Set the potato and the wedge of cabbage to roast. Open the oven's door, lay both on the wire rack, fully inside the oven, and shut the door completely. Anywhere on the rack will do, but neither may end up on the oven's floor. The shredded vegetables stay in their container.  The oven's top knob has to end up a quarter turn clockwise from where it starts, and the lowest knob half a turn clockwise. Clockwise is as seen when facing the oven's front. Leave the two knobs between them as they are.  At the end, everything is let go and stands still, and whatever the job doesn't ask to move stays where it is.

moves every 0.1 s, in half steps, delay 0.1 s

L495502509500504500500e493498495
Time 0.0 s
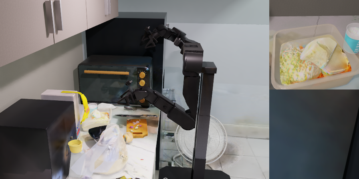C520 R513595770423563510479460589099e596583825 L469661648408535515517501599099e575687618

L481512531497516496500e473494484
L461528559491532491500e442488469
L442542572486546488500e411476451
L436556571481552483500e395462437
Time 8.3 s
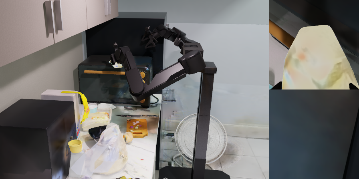C520 R513595770423563510479460589099e596583825 L461618712464565567588499548059e498629615

L510478541498506502490
L514494550495508497490e482458529
L513500555493510495490e481448531
L510492563492510499490
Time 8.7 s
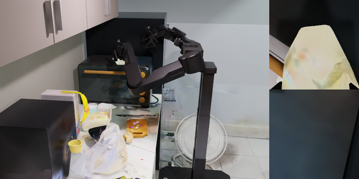C520 R513595770423563510479460589099e596583825 L466615722469567567591500542059e494621622

L507490545498506500490
L514500548495508497490
L511498555493510497490e488450540
L511492569493510497490e488438551
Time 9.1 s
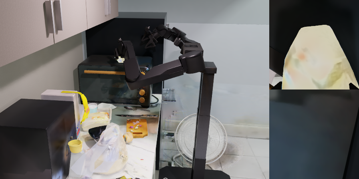C520 R513595770423563510479460589099e596583825 L468615733474569567593500536059e491615630

L507488545494506503490
L506502536498504498490
L503518532495504497490
L499518535495502495490e498478527
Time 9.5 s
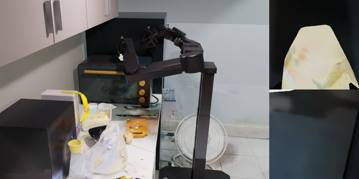C520 R513595770423563510479460589099e596583825 L471614743477571566595502531059e490608638

L508512535497504496490e498474525
L501508518
L493510507
L495516505
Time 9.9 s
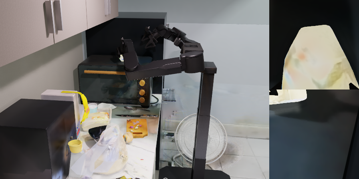C520 R513595770423563510479460589099e596583825 L472617748480573566596501528059e490605642

L497518507
L501518508
L499522506
L499520504e500498500
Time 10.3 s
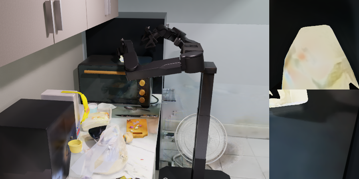C520 R513595770423563510479460589099e596583825 L473619750480573566596501528059e490606643

L496514503e500494498
L495508497
L493500495
L493500495
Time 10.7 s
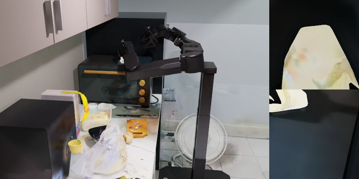C520 R513595770423563510479460589099e596583825 L473621751480573566596501528059e490606644

L493498495
L491500495
L493498497
L496500499
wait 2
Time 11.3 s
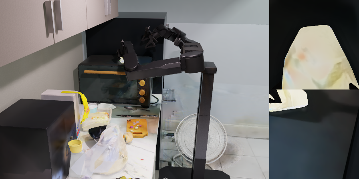C520 R513595770423563510479460589099e596583825 L473621751480573565596501528059e490606644

L500498498500500500518
L500498498500500500518
L508470472507500503517
L516444447511500504500
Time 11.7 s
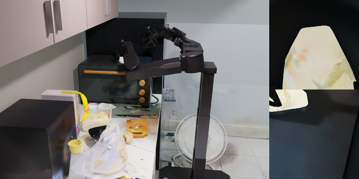C520 R513595770423563510479460589099e596583825 L472620750480573566596501529073e490605642

L517446425509508517500
L514460423505516530500
L518484449501514522500
L513496451497514523500
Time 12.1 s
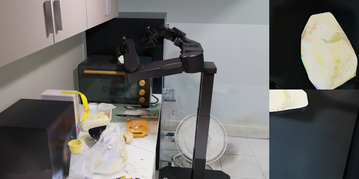C520 R513595770423563510479460589099e596583825 L473613738476568569596509525075e490604630

L510502448495518531500
L508508436491520536500
L501512429491518536500
L506512434491520536500
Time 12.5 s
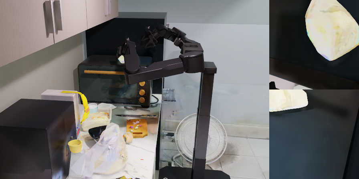C520 R513595770423563510479460589099e596583825 L473613728470564571594530513075e491603618

L512510437491522534500
L509512440491520534500
L507512442493518535500
L511518452493520533500
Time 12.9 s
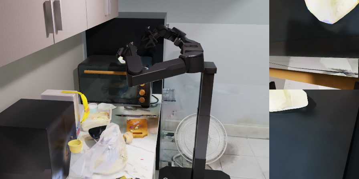C520 R513595770423563510479460589099e596583825 L472614716464559572584553498075e495601605

L514522459493522531500
L511526470493520531500
L512528474493520531500
L518536483492520530500
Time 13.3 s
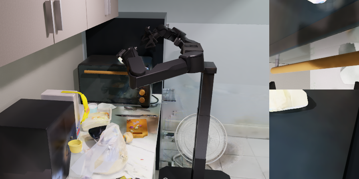C520 R513595770423563510479460589099e596583825 L472615709459552575567573486075e498600597

L518540487492520530500
L519540493492522530500
L517540495492522530500
L518540499494520529500e508532489
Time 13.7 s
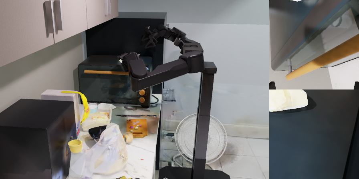C520 R513595770423563510479460589099e596583825 L472620707458545579544586475075e500603593

L520542501494520529500e509534491
L523544506496522527500
L517538507494522529500
L514544512494520529500
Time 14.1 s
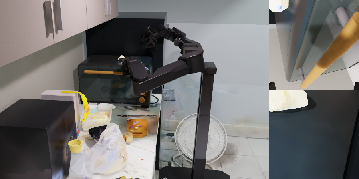C520 R513595770423563510479460589099e596583825 L472626709459537583517593467075e501607592

L513548518494520529500
L509548529495516517500
L501540532497508507500
L493530535499504504500
